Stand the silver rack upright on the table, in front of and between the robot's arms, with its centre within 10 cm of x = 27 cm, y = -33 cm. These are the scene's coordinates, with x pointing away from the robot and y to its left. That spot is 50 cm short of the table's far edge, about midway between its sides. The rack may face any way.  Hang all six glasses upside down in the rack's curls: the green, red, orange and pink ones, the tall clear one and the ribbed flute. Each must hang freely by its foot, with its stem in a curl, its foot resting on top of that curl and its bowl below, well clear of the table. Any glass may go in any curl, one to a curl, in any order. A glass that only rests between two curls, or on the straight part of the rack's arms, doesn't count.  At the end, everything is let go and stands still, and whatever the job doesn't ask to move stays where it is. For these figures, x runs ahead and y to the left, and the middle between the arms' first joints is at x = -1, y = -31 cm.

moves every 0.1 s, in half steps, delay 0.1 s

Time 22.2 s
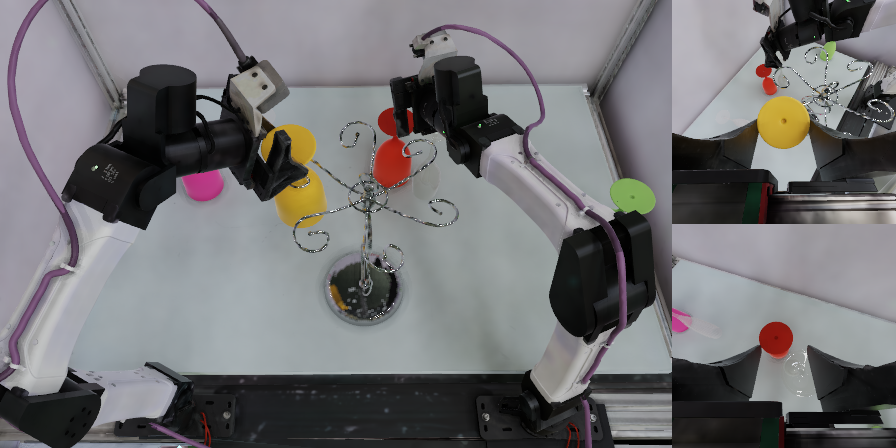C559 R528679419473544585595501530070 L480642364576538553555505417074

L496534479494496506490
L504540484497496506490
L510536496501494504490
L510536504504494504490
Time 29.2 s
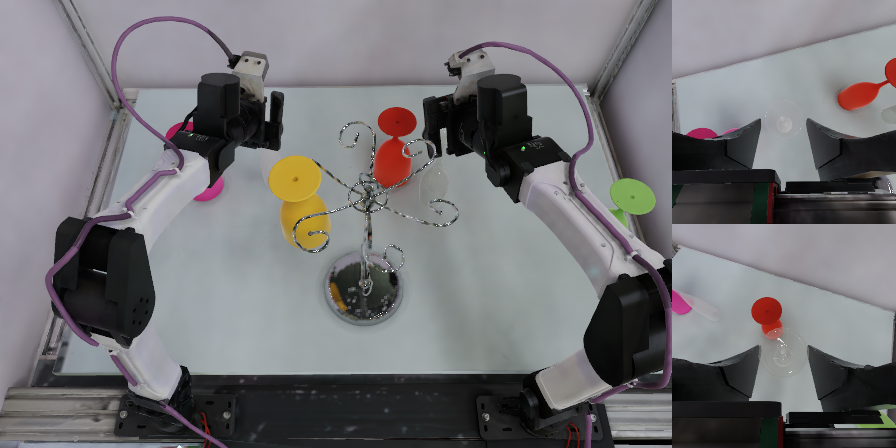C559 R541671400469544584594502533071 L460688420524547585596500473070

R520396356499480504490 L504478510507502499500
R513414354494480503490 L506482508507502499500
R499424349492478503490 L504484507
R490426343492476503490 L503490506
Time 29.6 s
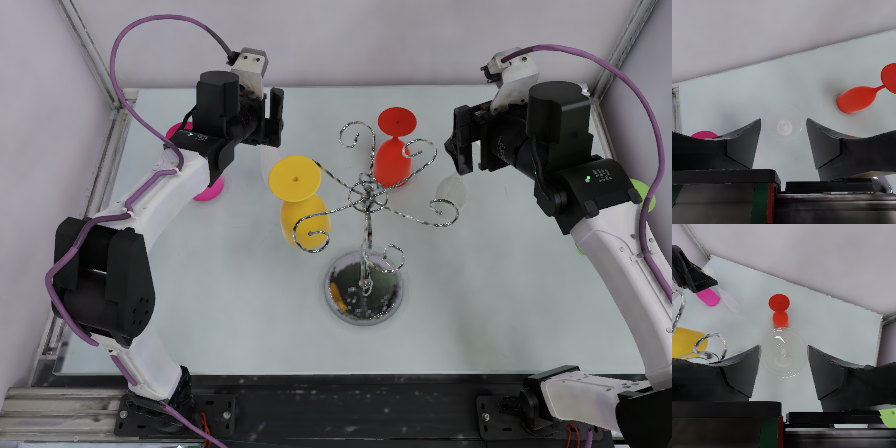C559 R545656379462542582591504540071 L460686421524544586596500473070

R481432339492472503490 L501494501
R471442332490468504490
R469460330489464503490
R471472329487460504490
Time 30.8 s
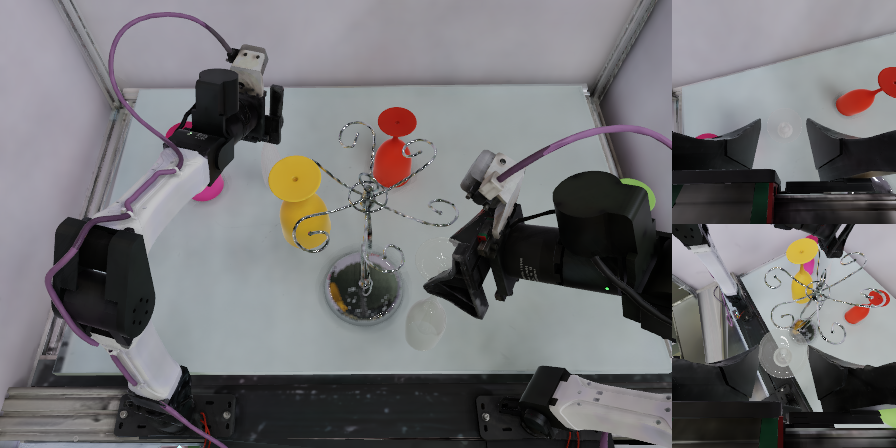C559 R523644324421547540550512586071 L460685421524543587596501472070

R475470517501498510490
R484466510504498510490
R490462501506498511490
R492464500506498511490
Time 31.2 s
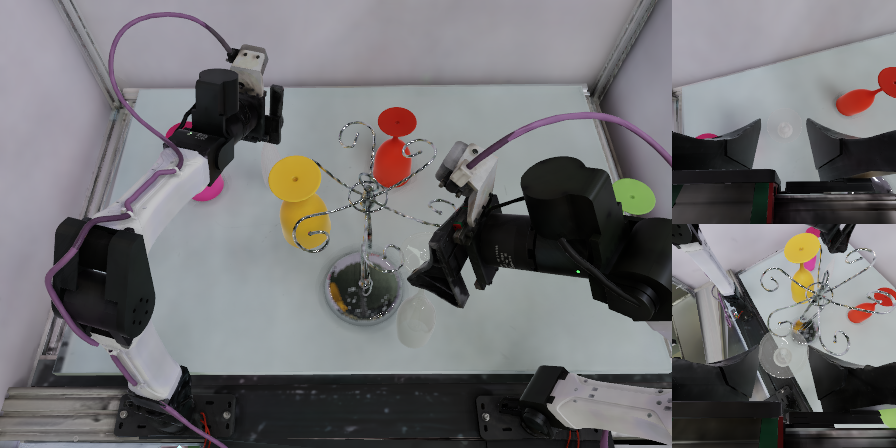C559 R520646326422549538550513585071 L460685421524543587596501472070

R493468501504498510490
R493468501504498510490
R493472501506498508490
R493482504503498506490
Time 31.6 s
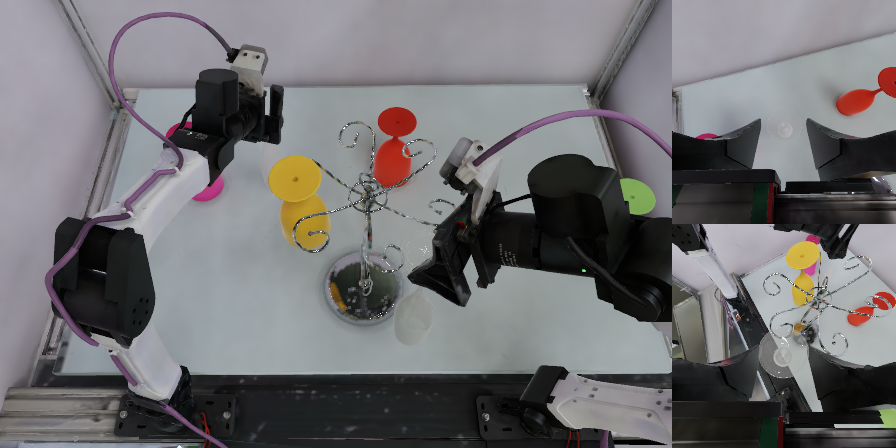C559 R519642326420545539549513586071 L460685421524543587596501472070

R494494503
hold
hold
hold
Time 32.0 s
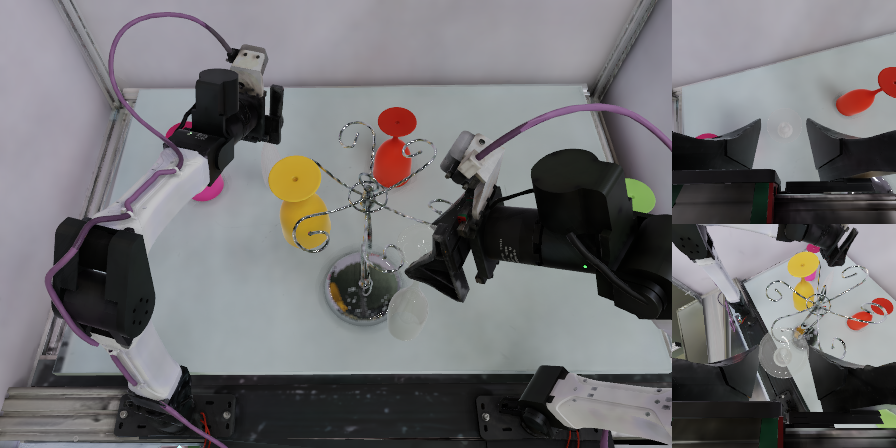C559 R518641327419545538549514586071 L460685421524543587596501472070

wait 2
R497502506
R494504514500496500490
R489508528
R484510541503494500490
R479510547504494501490
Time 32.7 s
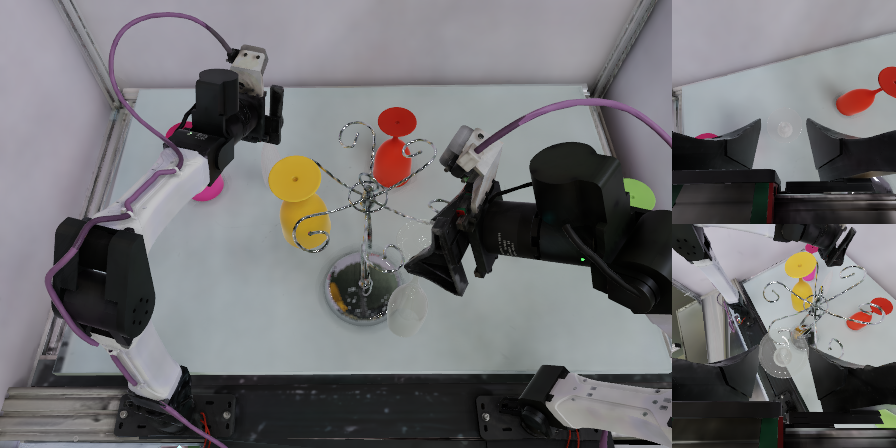C559 R518642330419545539549514586071 L460685421524544587596501472070

R476510549504494501490
R470510547503496500490
R467512544501500499490
R462510535
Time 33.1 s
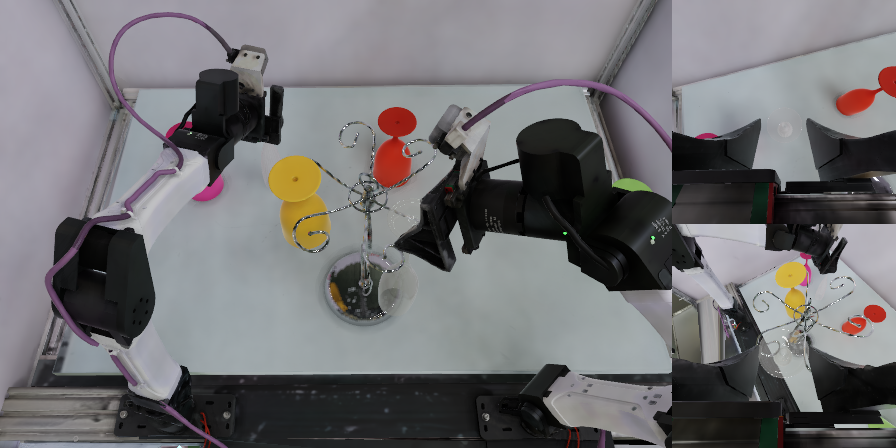C559 R515642337419544539549514586071 L460685421524544587596501472070

R460504528500504500490
R460498520
R460494511501506501490
R465494501500508503490
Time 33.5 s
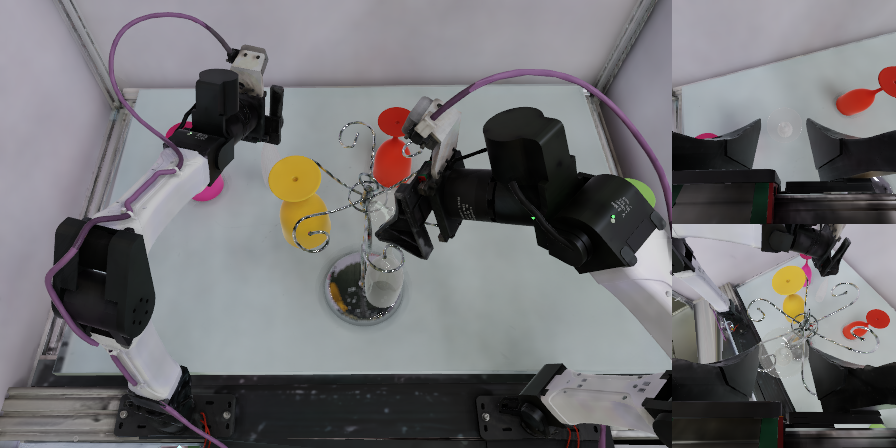C559 R510644341419545538549513586071 L460685421524544587596501472070

R470494496499510501490
R479496484499510501490
R486498477499510501490
R493500473499510501490
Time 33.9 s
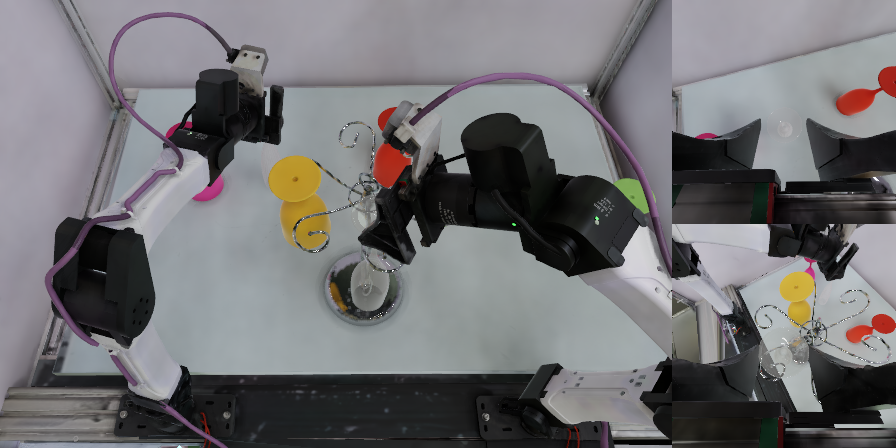C559 R505643339419545538548513587071 L460685421524544587596501472070

R499500473499510501490
R504500473499510501490
R507504473499510501490
R513508473499508499490
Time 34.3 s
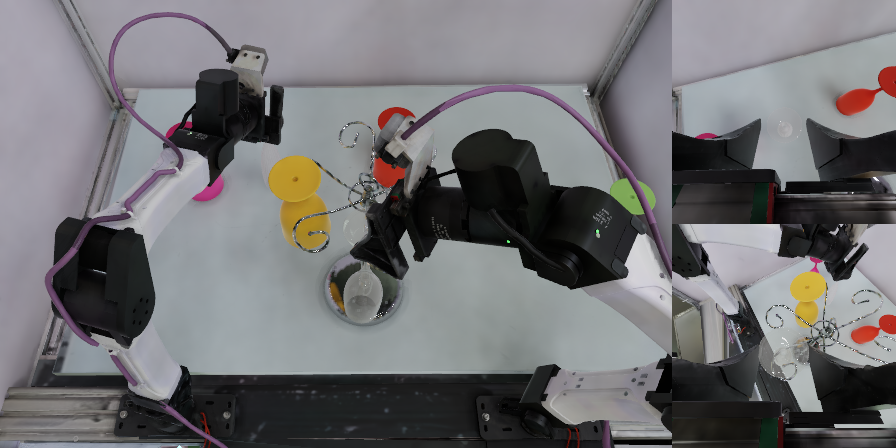C559 R502642333419544538548513587071 L460685421525544587596501472070

R516514473497508497490
R523520475496506496490
R527524473493504493490
R531526477492504491490
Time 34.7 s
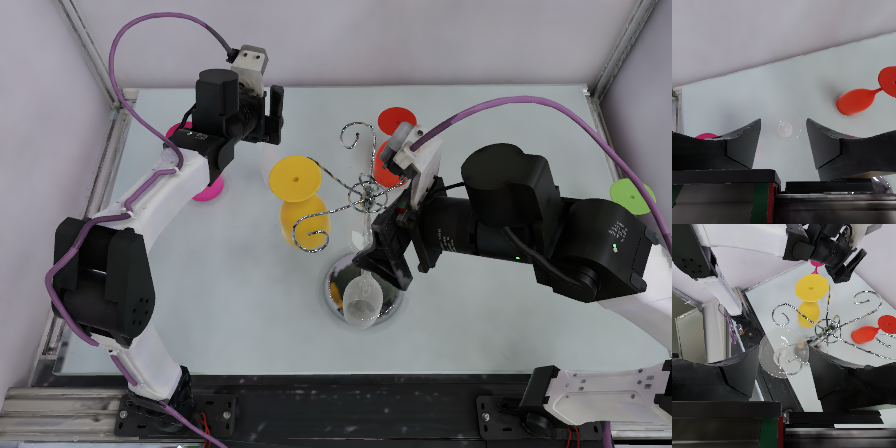C559 R504641330418542539548513587071 L460685421525544587596501472070

R534528480492502491490
R534528489494500492490
R535528493496498493490
R530530504501500496490
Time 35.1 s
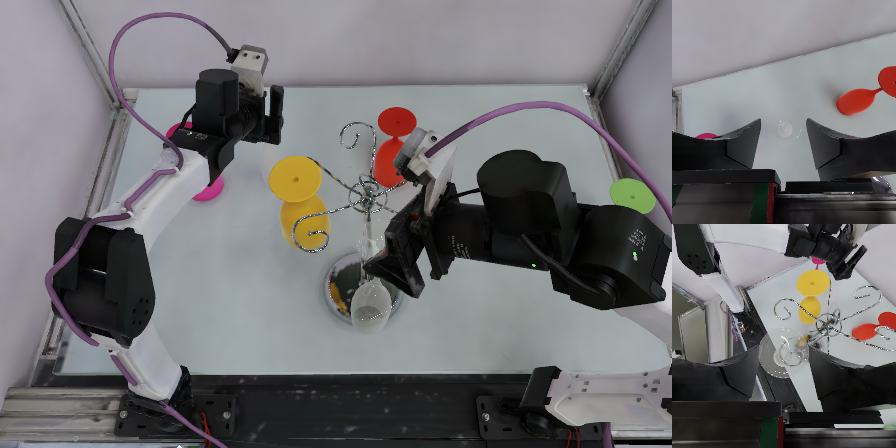C559 R507640328418542538547513587071 L460685421525544587596501472070

R523534511506500500490
R513538518511502503490
R500532525520502509490
R494528520521504510490
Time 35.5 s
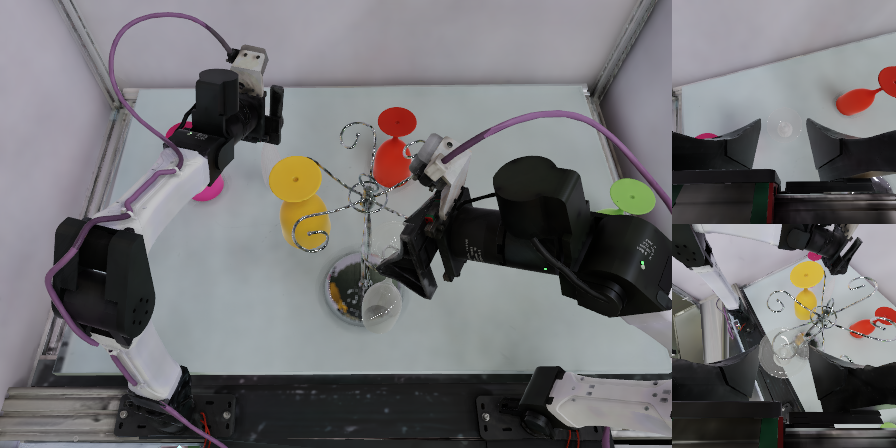C559 R510644330418541540549512587071 L460685421525544587596501472070

R493526513521506510490
R497524506514504506490
R499524501508504503490
R499522504
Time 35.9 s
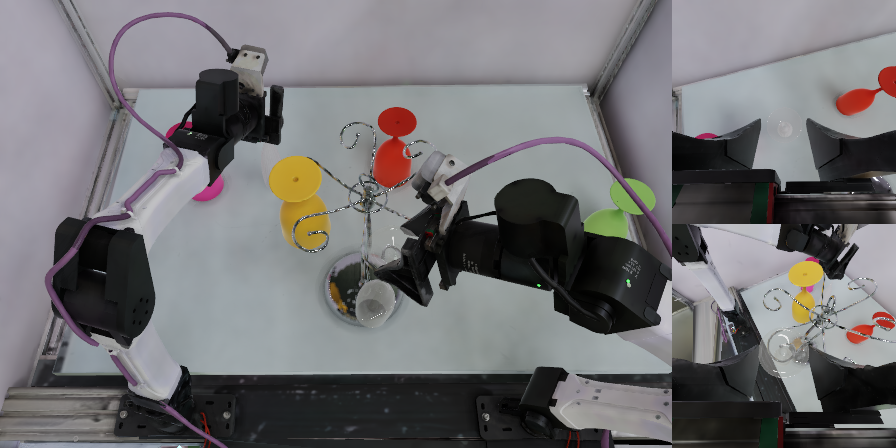C559 R510649330417535542548509587071 L460685421525544587596501472070

R499524504501504496490
R500522506
R500518506
R501518504
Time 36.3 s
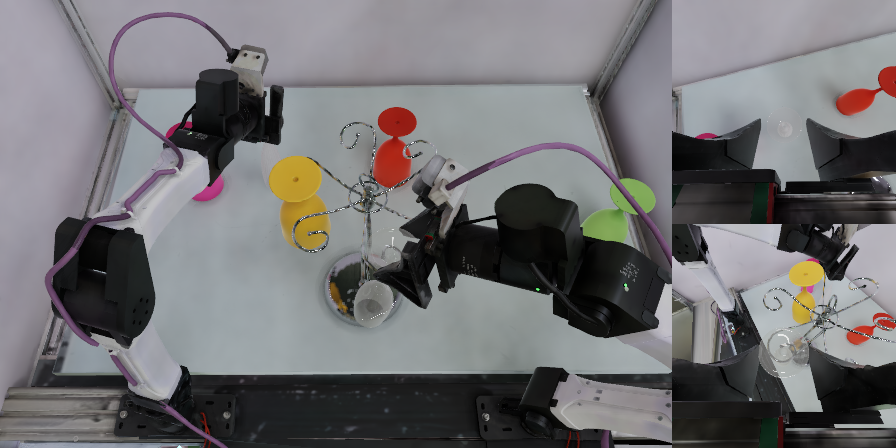C559 R510649330416534543548508587071 L460685421525544587596501472070

R500518506
R500518506
R501518504
R501516504
R501508501
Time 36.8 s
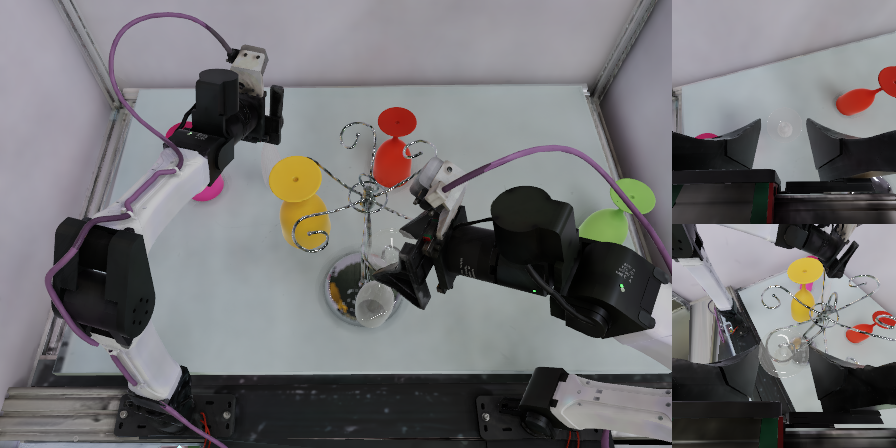C559 R510651330417536544549507587071 L460685421525544587596501472070

hold
hold
hold
hold
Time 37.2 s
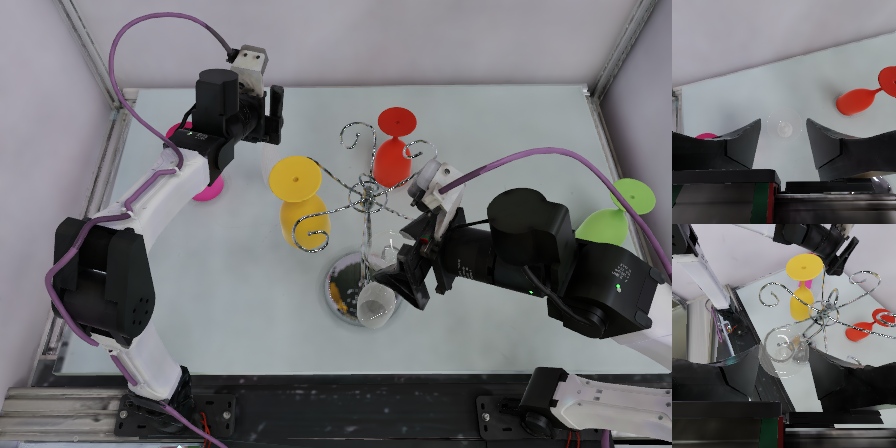C559 R510652331418536544550507586071 L460685421525544587596501472070

R500498500501498501515 L500500500500500500460
R500498500501498501515 L500502500500500500460
R500498500501498501514 L500502500500500500460
R501504499 L500502500500500500460
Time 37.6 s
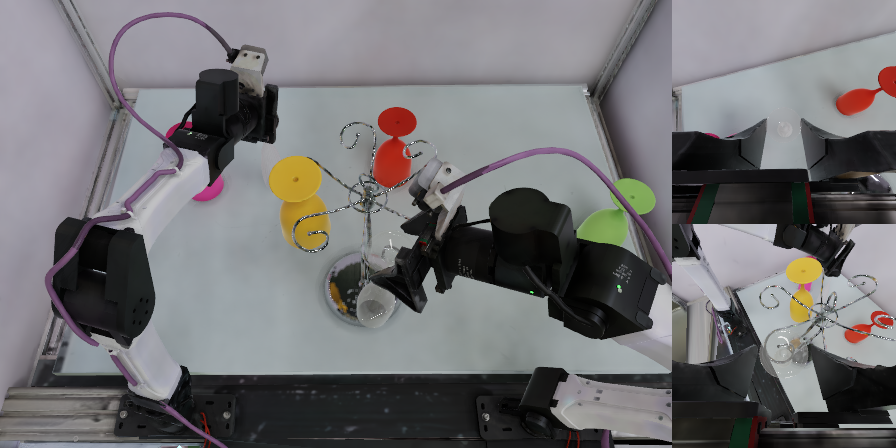C559 R509651331417534545550506587083 L460685421525544587596501472051

R503510500 L500500500500500500460
R501514499496500496500 L500500500500500500460
R501512499496500496500
R500512497496500496500
R501510499
R503498497496500496500 L500488500
R504484499494502494500 L499476499
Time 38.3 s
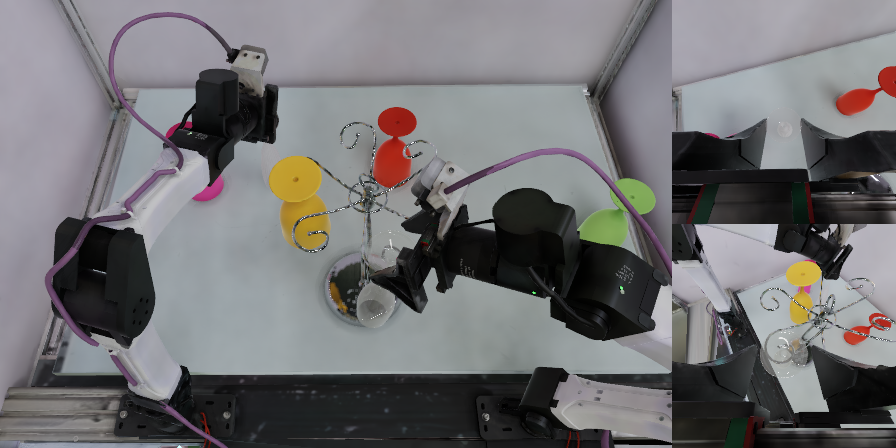C559 R510650331417534545550506587084 L460685421525544587596501472051

R508456511497504497500 L510442490501510501490
R517420525501508501500 L518410482501518501490
R532422569504520504500 L547376456506542503490
R544438603506526503500 L572348437514564503490
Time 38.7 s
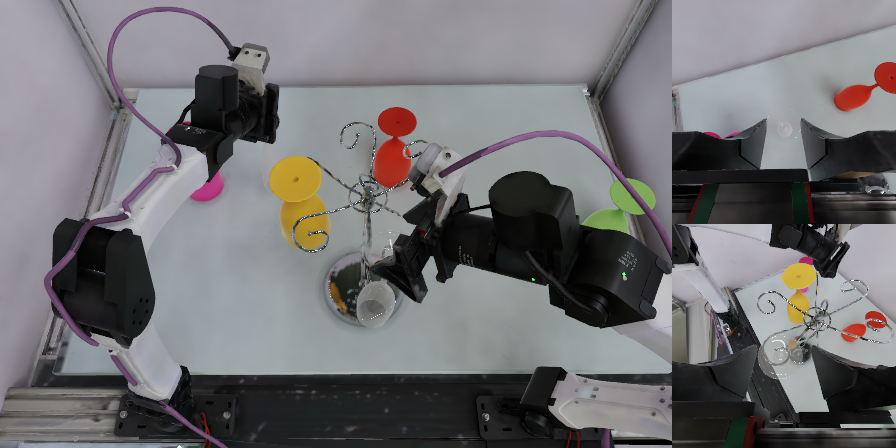C559 R511643335420535548554506584084 L462681419529547583594500467051

R546476634501532496500 L594340413523584506490
R541498646499532493500 L605340398527596507490
R531504644499526493500 L611354390525602506490
R527502643501524496500 L612368386521604504490
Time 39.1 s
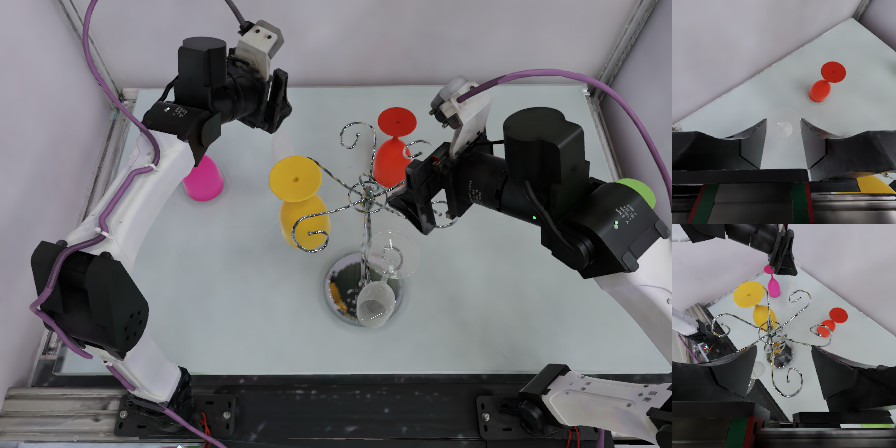C559 R518644356432539562569506572084 L472663410554542573579505439051

R522492647506522500500 L599390387517592503490
R518486657510522501500 L591414390513582501490
R514492664511520500500 L577456404504564501490
R511498667511518500500 L561482417499548501490
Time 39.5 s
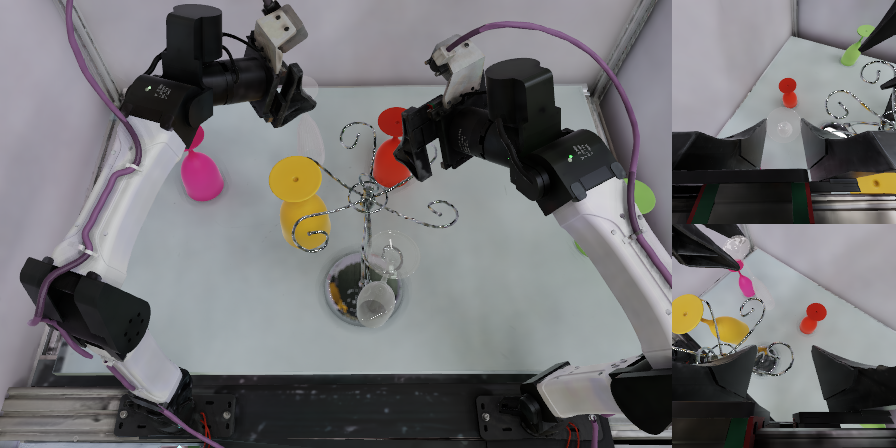C559 R524651383446546570581505559084 L487644394581536546545513412051

R505516653513516501500 L543492438499530501490
R505530641513514501500 L531488455500520500490
R503556619516512501500 L520482472504512499490
R504576609516512501500 L511478480504508499490
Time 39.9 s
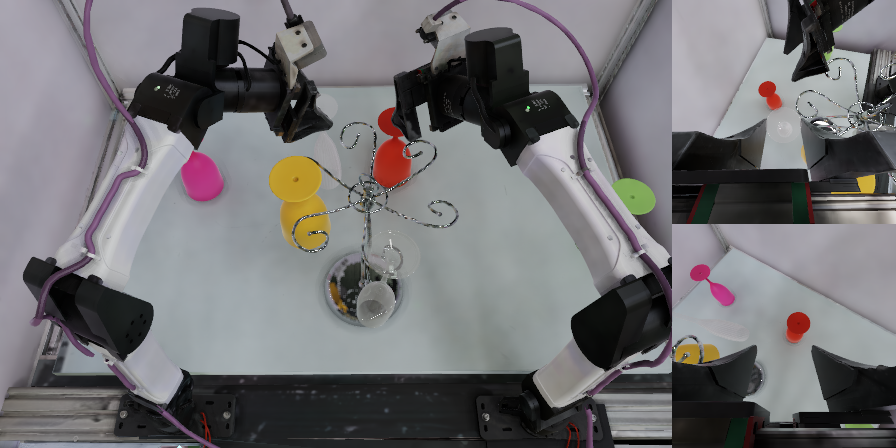C559 R525660402452549573585505553084 L491646387585538536535511407051

R504594589516510499500 L506478486506506497490
R506604576514510500500 L504476487507506499490
R504586561514508500500 L506476489508506497490
R506564551517508500500 L506476489507506499490
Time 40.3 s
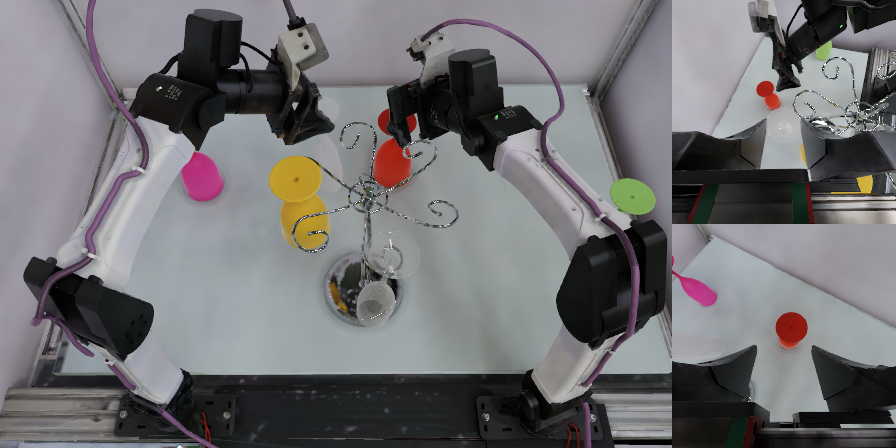C559 R525682412455551573586504550084 L492646386585539536534510407051

R503528542518508501500 L506474489506506497490
R504510535518506501500 L504476490506504497490
R504494530516506501500 L503480494506504497490
R504490524513504501500 L500492497
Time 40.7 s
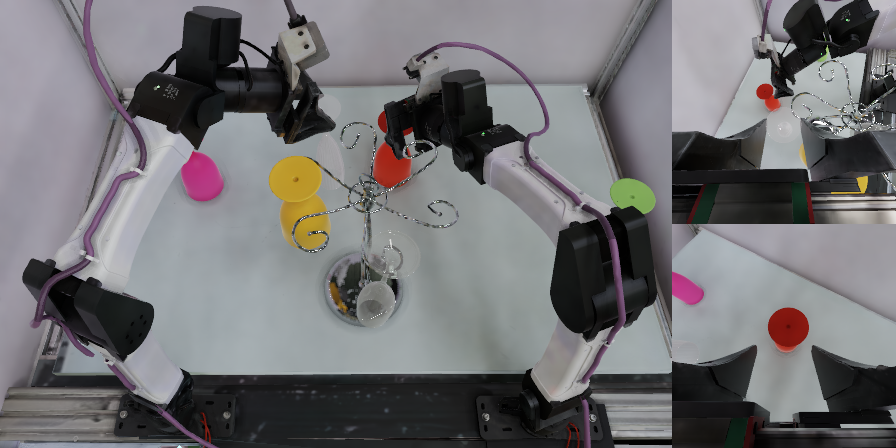C559 R525688415456548575587503549084 L493644385586538535532512406051

R506490520510504501500 L500494500
R507494516508504500500 L500496500
R507496513506504500500
R508498511504504499500
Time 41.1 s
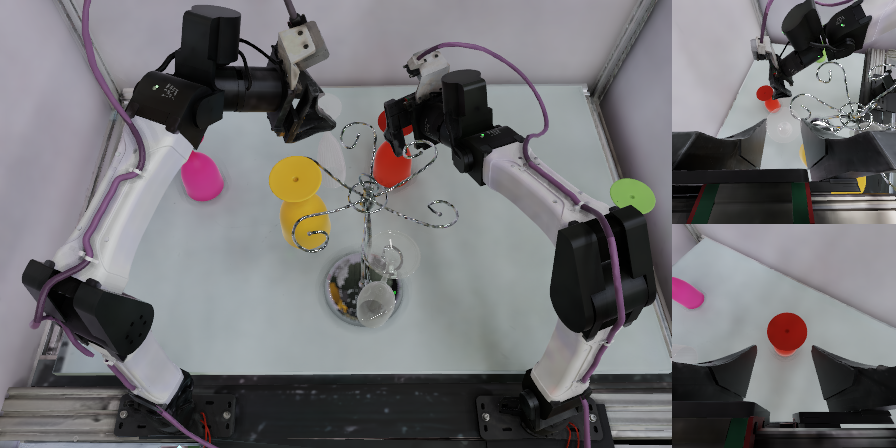C559 R524688417455546577587502549084 L493643385586537534531513406051

R506496511
R506498508
R503498506
R500494503
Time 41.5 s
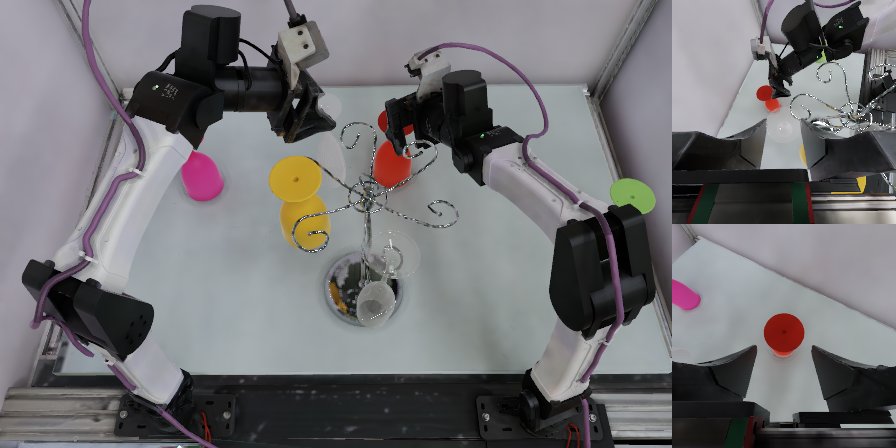C559 R525688418457545578588501548084 L493643385587537534531513406051

R499494501
R499494501
R499494501
R497494500
R497494500
R497494500
R499494501
R497494500
R493504507 L501500493
R489512514 L503500483501498499490
R483526525 L506500472500496500490
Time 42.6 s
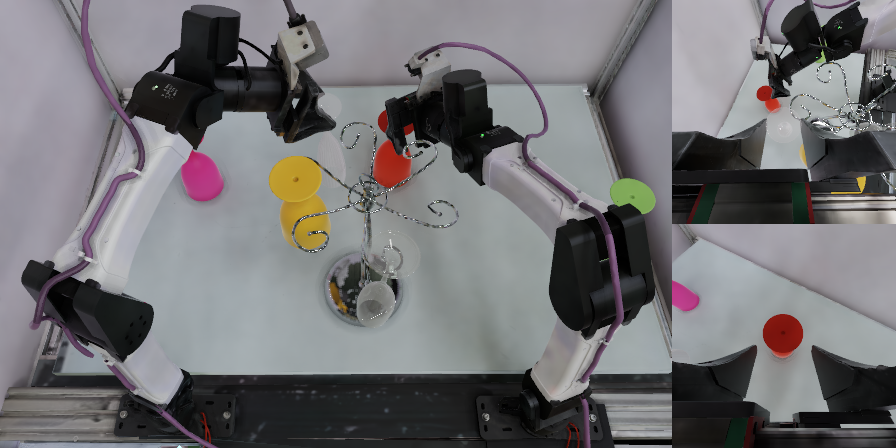C559 R525688418457545579588501547084 L493643384587537534531513406051

R479536532 L510504465
R477534537 L513506467497492500490
R477526537 L514514472496490501490
R477512531506500503500 L518518479496490501490
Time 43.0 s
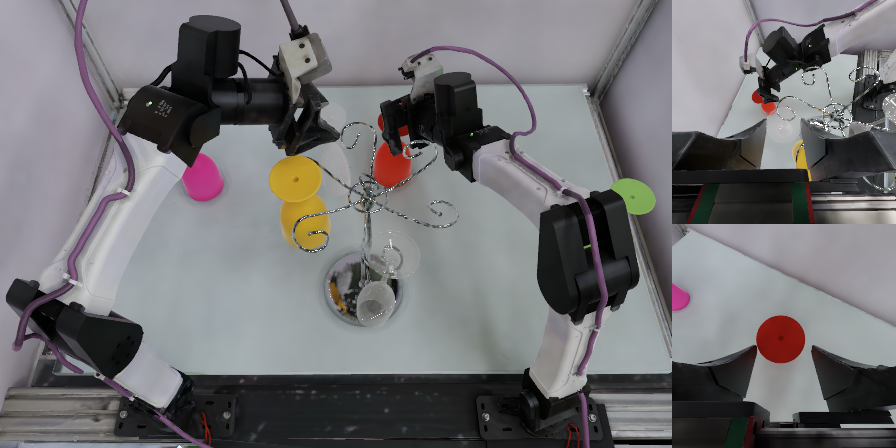C559 R524696424458547578588501547084 L495641376587535533530515406051

R477500525507500504500 L521518482496490501490
R480492514507500504500 L525516489496490501490
R484490507504500504500 L528516494496488501490
R486488503 L535516507496490501490
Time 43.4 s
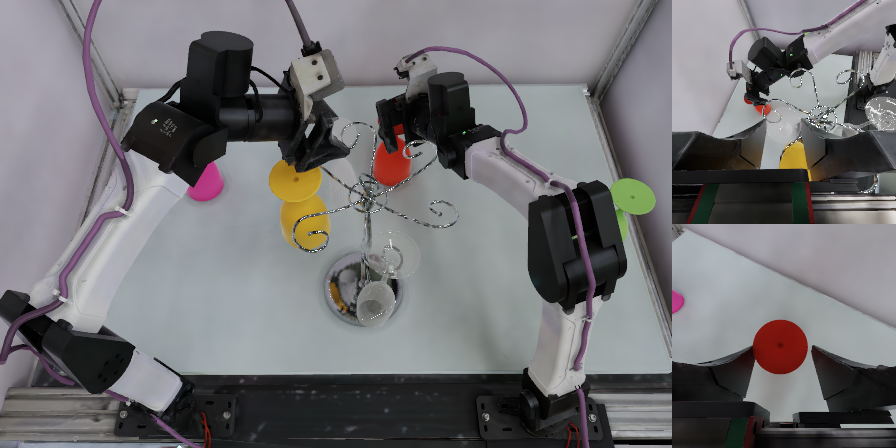C559 R523697426458546578588500547084 L499641370587536533530514406051

R489490503 L542516517496490501490
R487492501 L542516526496490501490
R489496500 L544516535497490500490
R489496500 L540514543500492500490
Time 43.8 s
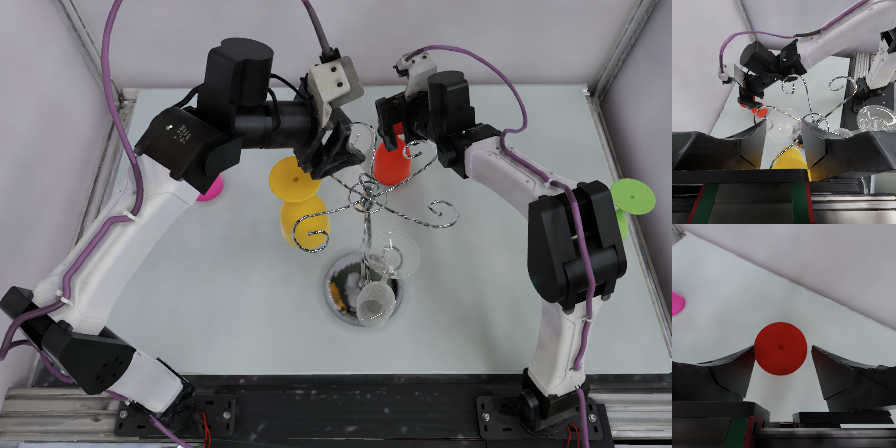C559 R522696427458545579588500547084 L504642368587537532530513405051

R492498500 L534508548501494499490
R496498501 L525502554
L520500557
L517504554
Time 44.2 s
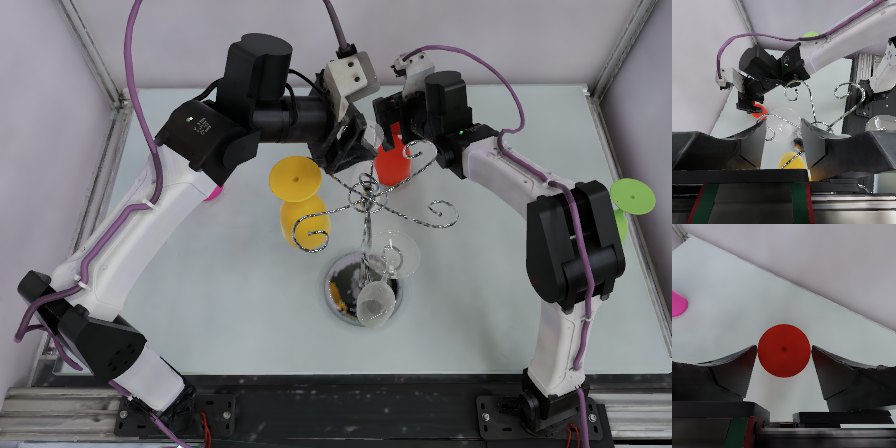C559 R521696427458544579588501547084 L508643371587537533530513405051

L514508554501498499490
L508510554
L506510554
L501510550
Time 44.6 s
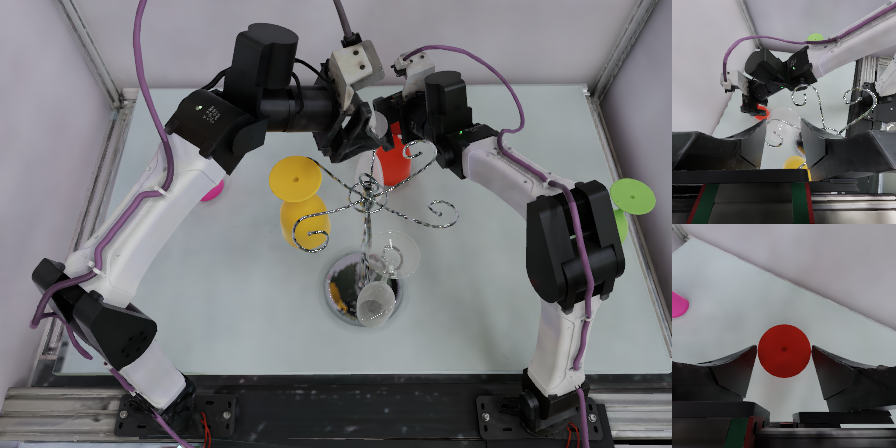C559 R521696427458544579588501547084 L509643377587537533531513406051

L498508544501502501490
L493508538
L489510534
L479516521
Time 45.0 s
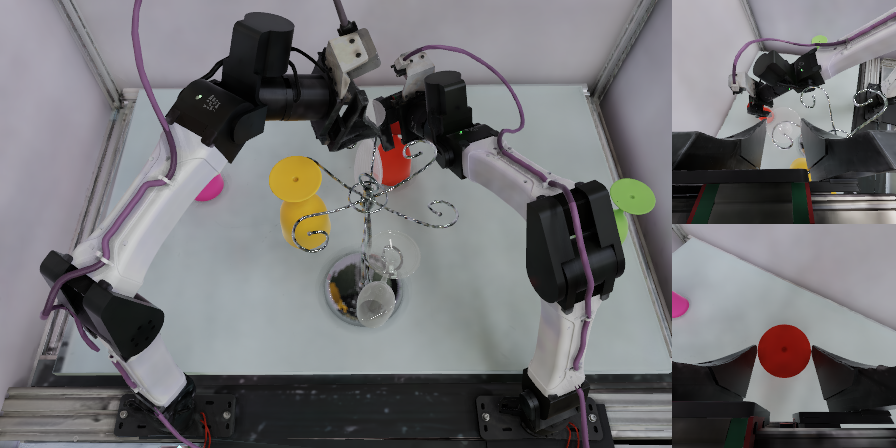C559 R521696427458544579588501547084 L508642380587535534531514406051

L472520511
L472520506494500503490
L472520500493500501490
L477522491489500497490
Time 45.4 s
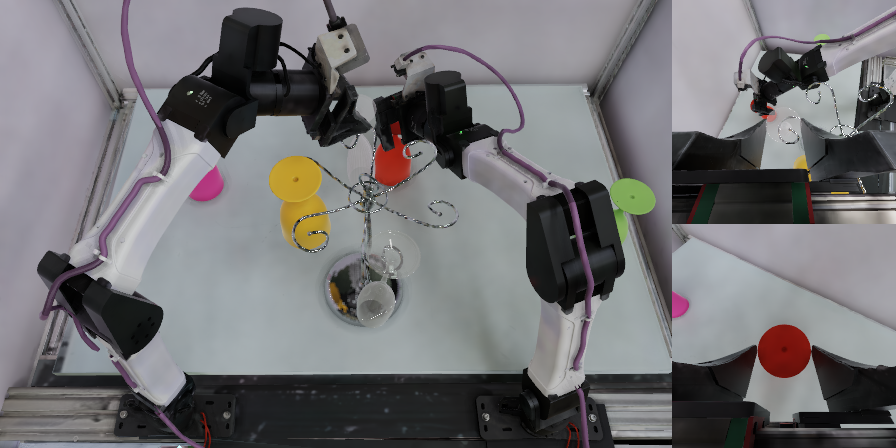C559 R521696427458544579588501547084 L504642382587535534531514406051

L483524489486502491490
L492528489480502486490
L499528496477502483490
L503530506480502483490
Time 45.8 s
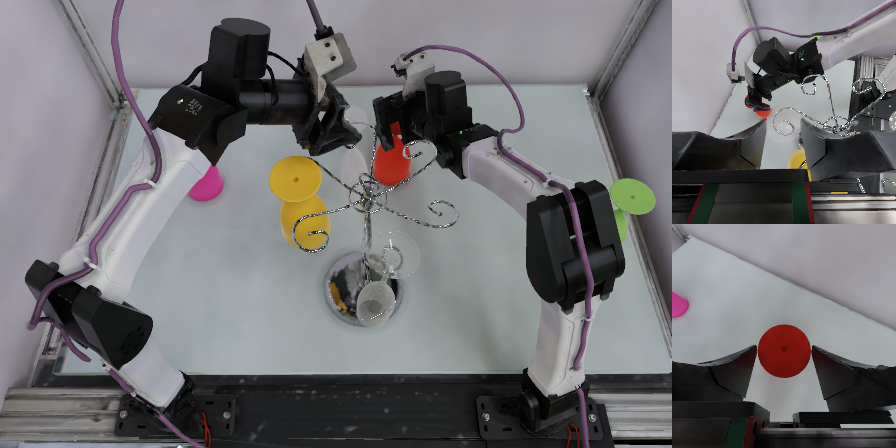C559 R521696427458544579588501547084 L502645379588535531530508405051

L504530510484502484490
L503532511487500490490
L500528511492498494490
L500518508
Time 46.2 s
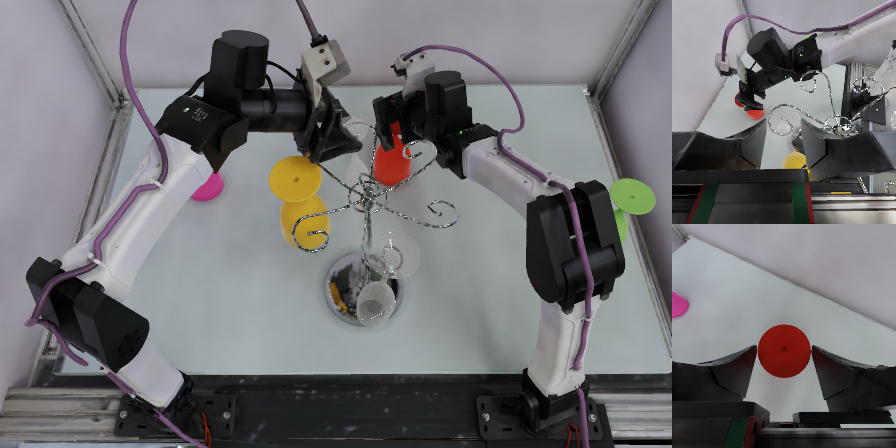C559 R521696427458544579588501547084 L502650379590533528530499404051

L500518506496498499490
L499516504
L499512504
L499512504
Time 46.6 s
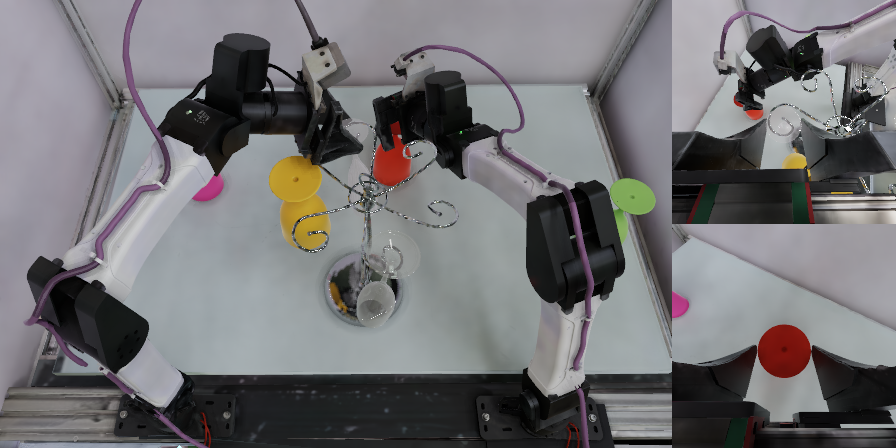C559 R521696427458544579588501547084 L502651380590533528530499405051

L499512504
L499512504
L499512504
L499510504
L499506504
L499502504
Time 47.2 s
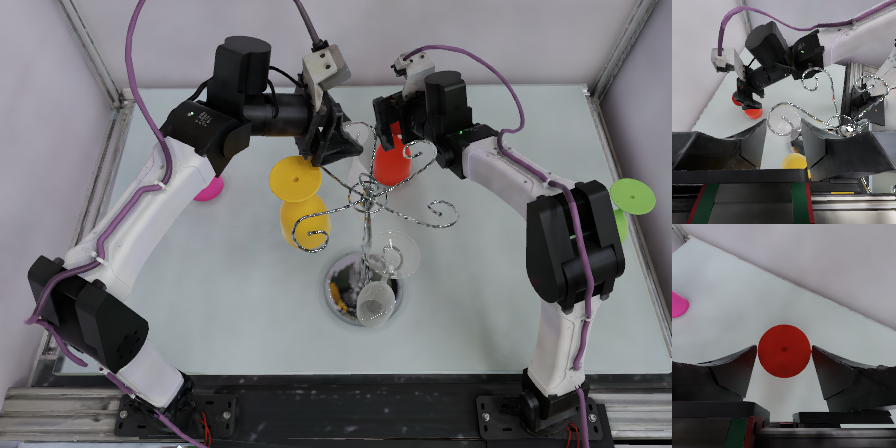C559 R521696427458544579588501547084 L503652380590533528530497405051

L497500503
hold
hold
hold
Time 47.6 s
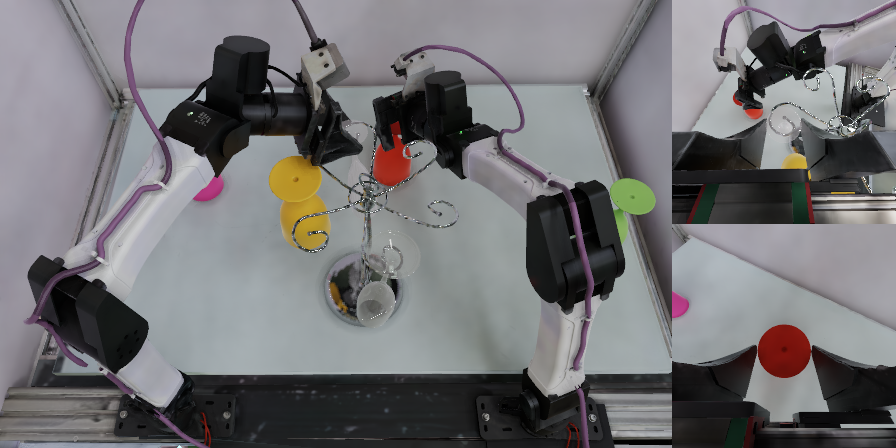C559 R521696427458544579588501547084 L502652380590533528531497405051

hold
R499500499501498499460 L500502500499500501534
R501500499501498499460 L500502500499500501534
R501500499500498500460 L500502500499500501532
R501500499500500500460
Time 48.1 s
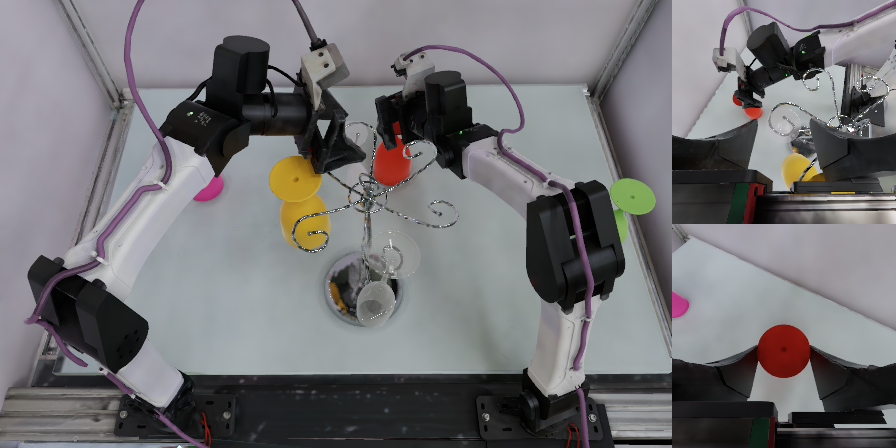C559 R521696427458544579588501547075 L502652380590533528530497405082

R499500499501500499460
hold
hold
hold
